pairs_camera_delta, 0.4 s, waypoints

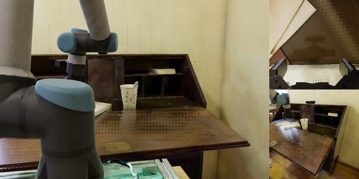R -285 31 1014, -17 96 23, 35 -16 92, 85. Camera 280, 0 -98 -18

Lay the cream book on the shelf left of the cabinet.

position x=-1 y=+11 z=+5 grip=-1
